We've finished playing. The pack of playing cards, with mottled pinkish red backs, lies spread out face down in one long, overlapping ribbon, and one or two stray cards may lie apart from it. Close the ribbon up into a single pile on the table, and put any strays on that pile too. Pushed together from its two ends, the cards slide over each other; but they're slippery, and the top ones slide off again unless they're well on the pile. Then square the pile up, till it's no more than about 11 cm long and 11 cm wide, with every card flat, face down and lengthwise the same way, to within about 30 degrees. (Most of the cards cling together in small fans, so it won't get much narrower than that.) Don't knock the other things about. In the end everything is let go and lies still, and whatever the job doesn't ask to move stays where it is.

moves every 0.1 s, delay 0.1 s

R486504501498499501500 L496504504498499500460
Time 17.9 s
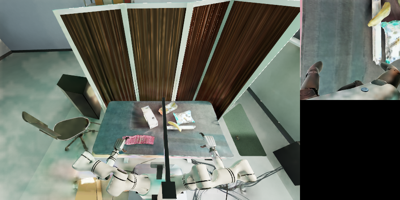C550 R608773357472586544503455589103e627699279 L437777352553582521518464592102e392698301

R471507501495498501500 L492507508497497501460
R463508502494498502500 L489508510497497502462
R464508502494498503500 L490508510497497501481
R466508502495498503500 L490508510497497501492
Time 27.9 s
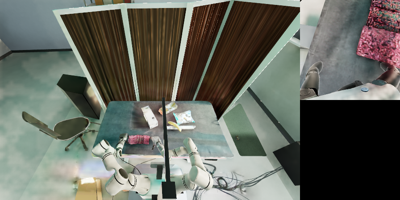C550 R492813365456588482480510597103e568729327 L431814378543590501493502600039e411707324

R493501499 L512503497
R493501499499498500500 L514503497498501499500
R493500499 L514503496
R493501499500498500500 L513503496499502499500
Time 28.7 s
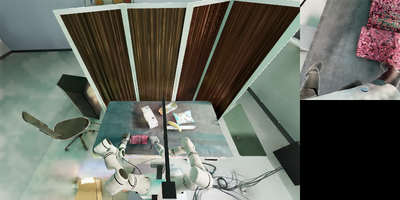C550 R487813365457588480476510597103e564728328 L438814378543590500495502600039e414708326

R494501500 L513503497
R494501499500498500500 L513503497498502499500
R493501499 L513503496
R493501499 L512503496
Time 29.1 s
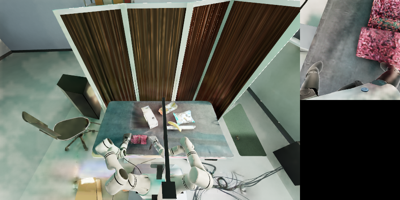C550 R485813366457588479474510596103e562727329 L442814378543590499497503600039e415708327

R493501498500498500500e491494503 L513503496
R493500498e491493503 L513503496499502499500
R494500499500498500500 L513503496
R494501499499498500500 L512503496
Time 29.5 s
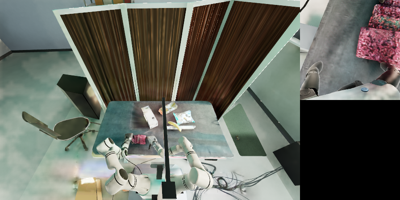C550 R482813365458588479472510596103e559726329 L445814378543590499498503600039e417709328

R493501500 L513503496
R493501499 L513503496499501500500
R493501498500498500500 L513503496
R493501498 L513503496499502499500
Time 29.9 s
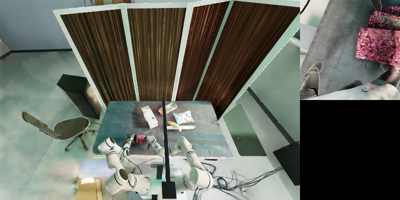C550 R480813366458588478471510595103e557725329 L449814378542591498499502600039e419709328

R495501498e493495502 L509501496
R497501498e494494502 L505499496
L499498497
L495497498
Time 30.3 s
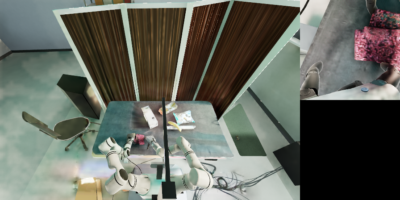C550 R479813366458588478470510595103e556724330 L451814377543590497500503600039e419709329

L492496499
L489497500
L488497501
L488497501
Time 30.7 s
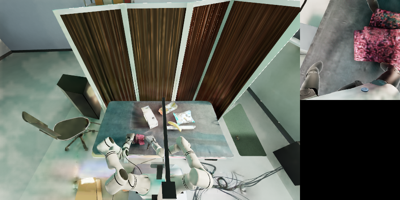C550 R479813366458588478470510595103e555724330 L448812377543590496501504600039e417707328

Re496494502 L488497501
Re496494502 L488497501
L492498501
L493498501
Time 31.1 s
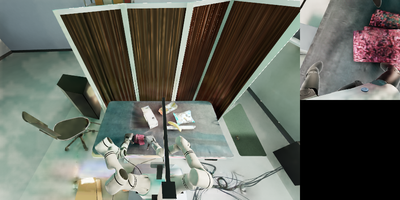C550 R479813366458588478470510595103e555723330 L444811377543590496501504600039e415705327

L493498501
L491498501
L491498500
L491498501
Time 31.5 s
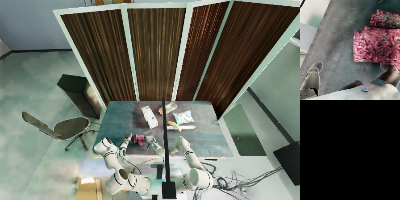C550 R479813366458588478470510595103e554723330 L442811377543590496501504600039e414705326

L492498501
Re496494502 L495498501
Re496494502 L496499502
L498500501
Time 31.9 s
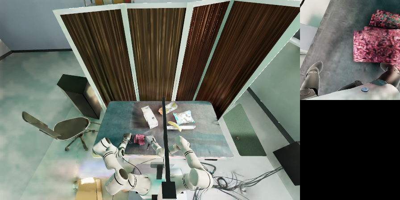C550 R479813366458588478470510595103e554722330 L441810377543590496501504600039e413704326

L498500501
L497499501
L497499501
L498500501
hold
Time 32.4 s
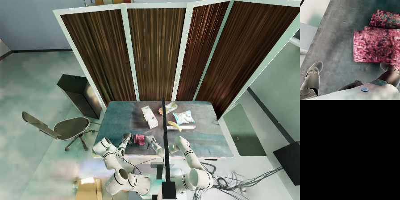C550 R479813366458588478470510595103e553722330 L441810377543590496501504600039e412704326

hold
hold
hold
R497499498502499494500 L499499503499502501540
R494499497504498487500 L498498505499505502540
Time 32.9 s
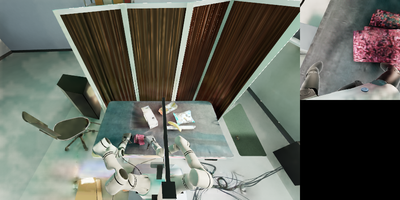C550 R479813366462590478469510595103e550721330 L440811377543590496501504600053e412703326

R491498495505499485500 L498496508500507502540
R490498495505499485500 L498497508500507502528
R493497495502500492500 L498497507500508502516
R495495495 L498497507500508502506
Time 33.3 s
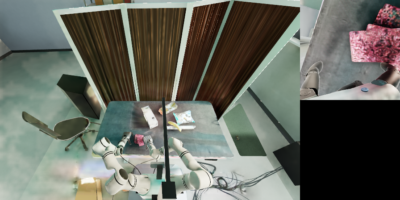C550 R475812364481597483469511594103e539717328 L440809380540591491511504599094e412701326

R500494497 L498497507500507503500
R500493497e494490501 L498497507500507503500
R497495499e491491499 L500497508500507502500
R494497501 L499497508500507503500
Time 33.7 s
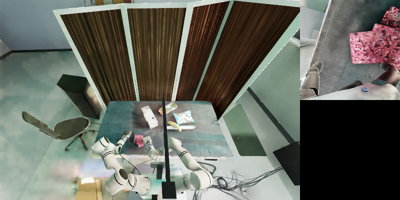C550 R475811362481596482469511595103e537715328 L439809382537592488521505598094e412700326

R492497501 L500497508500507503500
R491497500 L501497508500507502500
R490497501 L501497508500508502500
R490497501 L501497508500508503500
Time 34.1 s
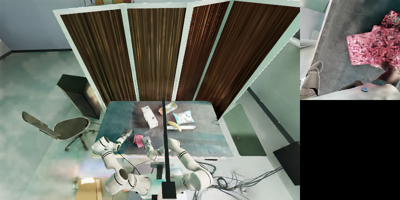C550 R472810362481597483470511595103e534715327 L440808385533593484530506595094e412699326

R490497500 L501497508501507503500
R490497501 L503497508501507502500
R494495501e491492497 L504498508501507502500
R498493501e493489499 L505499507500508503500
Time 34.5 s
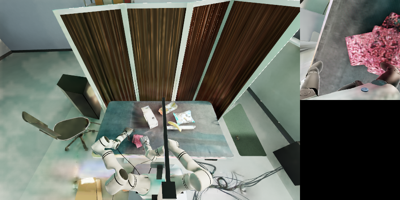C550 R469809362480596482470511595103e532714326 L440807387528594482539506592094e413699326

R501490502 L506500506500508503500
R501488503 L506500506501508503500
R503490497502493499500 L506502504501507503500
R504492491503485496500 L506502504501507503500
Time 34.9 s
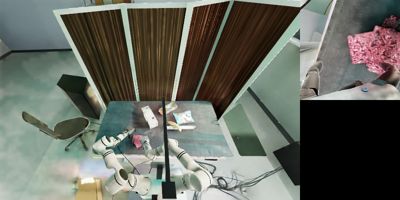C550 R469806361482597482466511593103e532710327 L443807390523595480548507587094e414700327

R506494489504482495500 L507503503500507502500
R506493490505482496500 L506503503501508502500
R507496489505482496500 L506503502501508503500
R507497489504482496500 L506503501501507502500
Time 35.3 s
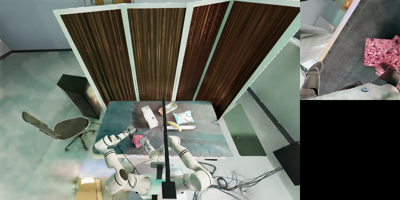C550 R472805355494598484443510582103e536705329 L445808390518596478556508582094e417701329

R505502490505481496500 L507503501501507502500
R502506491505481497500 L506505500501508502500
R499509494505483497500 L506504500501507502500
R496508499504487498500 L504503500501505502500
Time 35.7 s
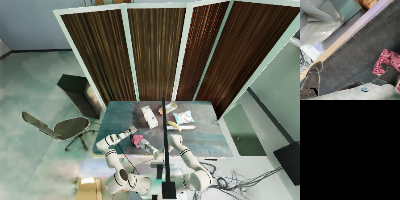C550 R473807350503599489424509565103e538704331 L447810390514597478564509577095e418703329

R495507502503489498500 L504502500501504501500
R497504502502493499500 L503501500501503501500
R497503502502496500500 L503501500
R496504503502496500500 L503501500
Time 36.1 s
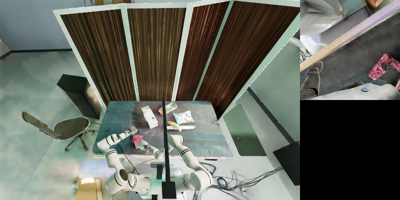C550 R471809351506600493418509556103e539706331 L448811390511597479567509574095e419704330

R496505503502495499500 L503501500
R496504503502495499500 L503501500
R497504501501496499500 L503501500
R500504499 L503500500
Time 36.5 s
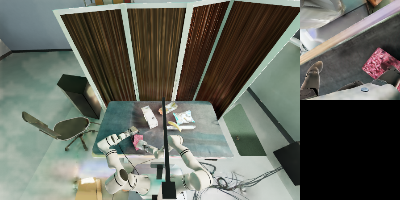C550 R469810352507600497414508551103e539707331 L448811389511597479567509574095e419704330

R502503498 L502500500
R502503498 L502500500
R502503498 L502500500
R502503497 L502500500
R503503497 L502500500
R503503498 L502500500
R502503498
R502503498
R503503497
R503503497
R502501498 L499500500
R502498498 L497501501
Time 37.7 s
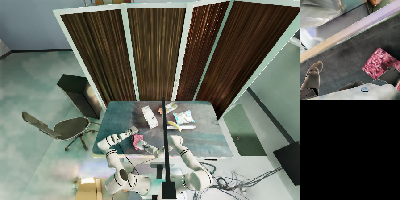C550 R469810353507600497414508550103e539707331 L449811389512597478566509574095e420705330

R502495498 L496501501
R501493499 L495502501501500499500
R500487502 L495502500502500499500
R500482502 L495503499502500500500
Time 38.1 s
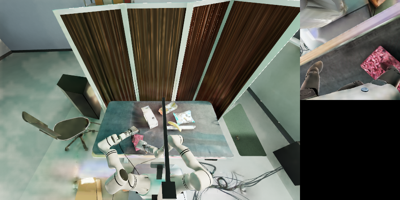C550 R470808351509600495414510550103e540704331 L448812390513597479567507574095e419706330

R507479503 L501502501
R516480503 L505501501
R527485504 L505500501
R534489504 L506500501
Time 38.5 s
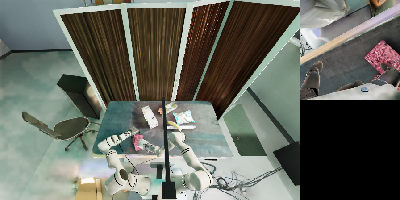C550 R476801351508600495414509549103e544698333 L450813389514597480567506574095e419707329

R528493504 L503500501
R528494504 L503500500
R532495503 L503500500
R531497504 L503500501
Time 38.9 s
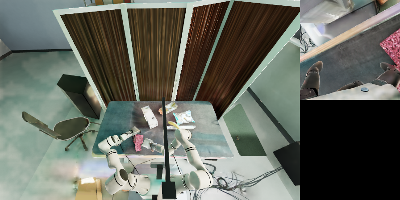C550 R489799351508600495414510549103e555695336 L453813389514597480567506574095e420707330

R531497504
R534497502 L498500501
R530498503 L497500501
R526498503 L495498501
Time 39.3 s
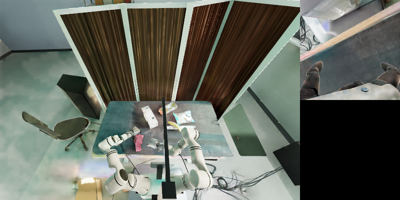C550 R501799351509600496414510550103e567694336 L453813389514597480567506574095e420706330

R528498502 L494496500
R520500501 L492490500
R507499501 L491486500
L492480501
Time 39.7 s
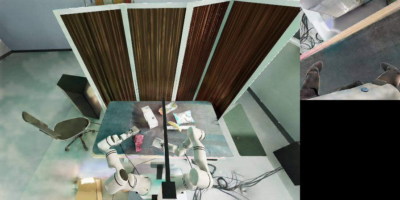C550 R509799351508600496414509550103e573694335 L451809390514597480567506574095e419703330

L494478500
L500479488503506502479
L505481477505512503479
L510488468504513502491
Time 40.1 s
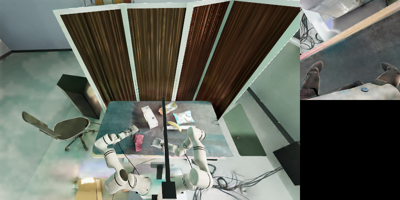C550 R509799351508600496414509550103e574694335 L451801385509598483573505568079e416696328

L509495466505513502500
L507499471503510501500
L506501475503509501500
L505501478504509501500
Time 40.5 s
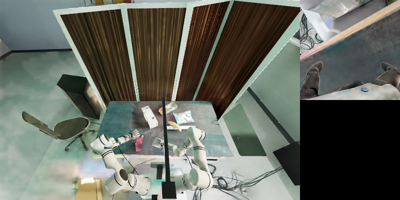C550 R509798351508600496414509550103e574694335 L455800374504599489584503555079e413693326

L505503477502507500500
L503502483502505501500
L501502489502504501500
L501503491
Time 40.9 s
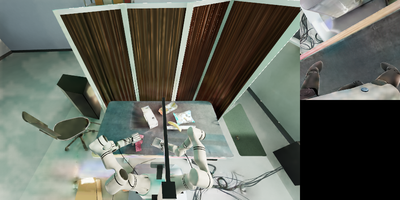C550 R509798351508600496414509550103e573694335 L457801367502600492588502547079e411693325

L500504492501502500500
L501504492
L501504494501502500500
L501504494501502500500
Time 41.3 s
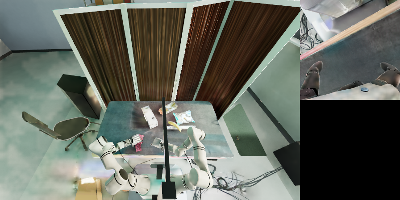C550 R509798351508600496414509550103e573694335 L457802364502600493589501545079e410695324

L501504493
L500503494500502500500
L500502496
L498501499
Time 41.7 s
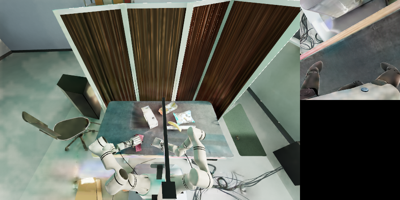C550 R509798351508600496414509550103e573694335 L458803362502600494591501542079e410696324

L498501500
L498501500
L498500500
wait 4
L502503497500506501500
L504505494500512501500
L505508495501516500500
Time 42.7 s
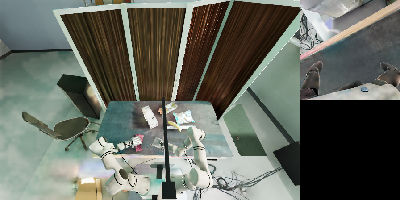C550 R509798351508600496414509550103e573694335 L458804360501600493593502536079e411697325

L504510497501516500500
L503513499501514501500
L503514500501511501500
L502514500501506500500
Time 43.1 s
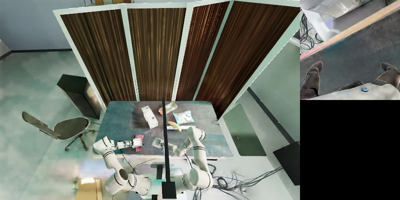C550 R509798351508600496414509550103e573694335 L459809359499600493598502518079e414702327

L502513500
L501508500500500500487
L501503500500500500487
L500500501500500500495
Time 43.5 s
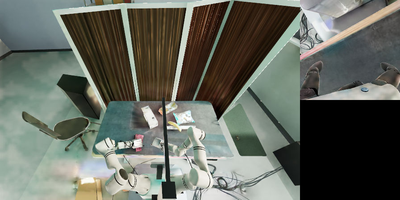C550 R509798351508600496414509550103e573694335 L460812359500600494599501516067e416707327

hold
hold
hold
L500500500500500500490
L500500500500500500490
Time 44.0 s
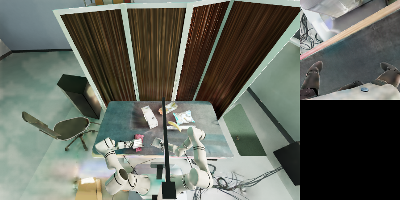C550 R509798351508600496414509550103e573694335 L459812360500600494599501516063e416707327

hold
hold
hold
hold
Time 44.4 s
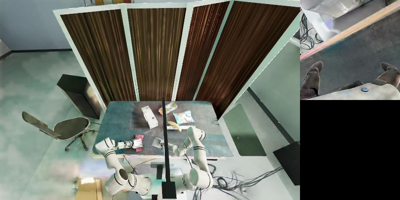C550 R509798351508600496414509550103e573694335 L459812360500600494599501516058e416707327

L500500500500500500491
L500500500500500500491
hold
hold
hold
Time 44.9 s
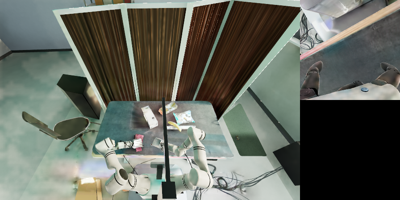C550 R509798351508600496414509550103e573694335 L459812359500600494599501516055e416706327

L500500500500500500506
hold
L500498500
L500496499
L501491499
L501487500498500500500
L500484502494500499500
L499483502492500499500
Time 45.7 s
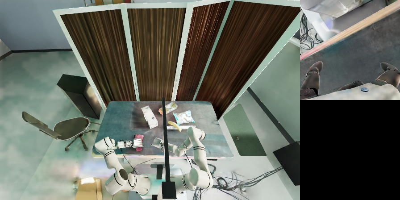C550 R509798351508600496414509550103e573694335 L460808359501599489599501516055e416703328

L498489503496501500500
L498496502
hold
hold
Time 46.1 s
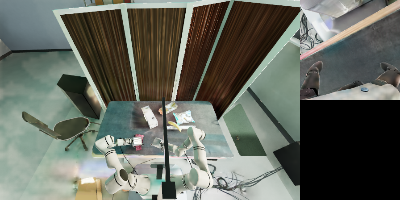C550 R509798351508600496414509550103e573694335 L459805359501599485599502516055e418700329

hold
L500498515
L500495528
L500496526
L500500520
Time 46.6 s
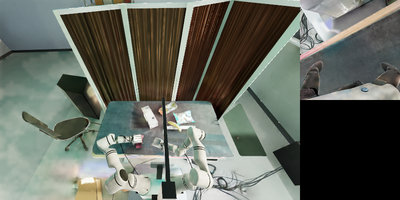C550 R509798351508600496414509550103e573694335 L460803367501599485599501516055e420702330

L500502518
L500501519
L500502514
L500502511
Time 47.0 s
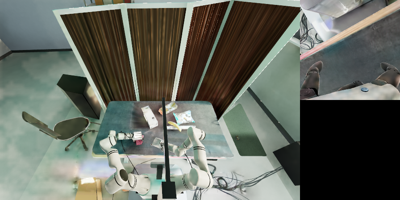C550 R509798351508600496414509550103e573694335 L460804374501599485599501516055e422707331

L499502506
L499503504
L499505504
L500506504
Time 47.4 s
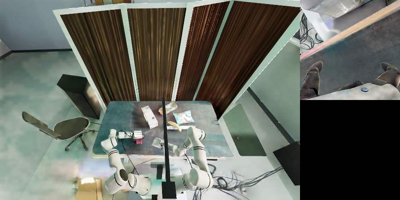C550 R509798351508600496414509550103e573694335 L460805377501599485599502516055e424711331

L500506504
L500506504
L499505503
L500503501
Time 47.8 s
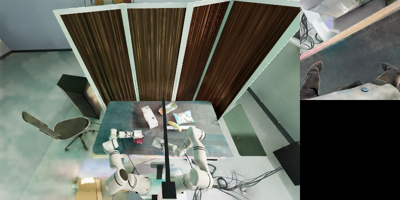C550 R509798351508600496414509550103e573694335 L460807378501599485599502515055e425715330

hold
hold
hold
R495502505498504501500 L499500499500499500521
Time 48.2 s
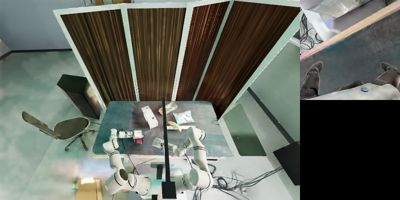C550 R509798351508600496414509550103e573694336 L460807378501599485599502515055e425716330

R491504510497509502500 L499500500500499500521
R487505514496512503500 L500500501500499500510
R485506514495513503500
R484506515495513503500 L501494500500500500508
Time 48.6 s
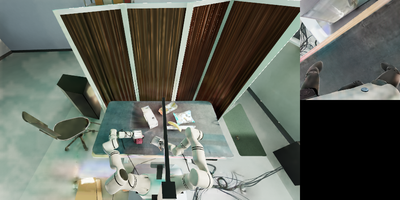C550 R504800357503599490422509562103e569696336 L459807378501599485599502516064e424714330

R484506514495513503500 L501487500500500500508
R485507514496513504500 L494486504499492500532
R484507513496513504500 L488489507498483501530
R484507513496513504500 L484493510497480501516
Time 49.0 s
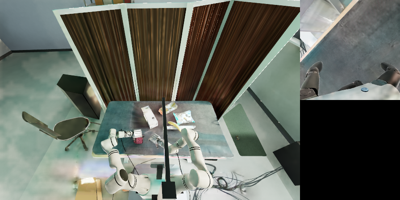C550 R499803363496599484435509575103e562700336 L457803380501599485596503526093e423707331

R483506513496514504500 L486495511496480501505
R484508512496514504500 L486500513496480501500
R483508512496513505500 L487502513497480500500
R484508511496513505500 L487505513497481500500
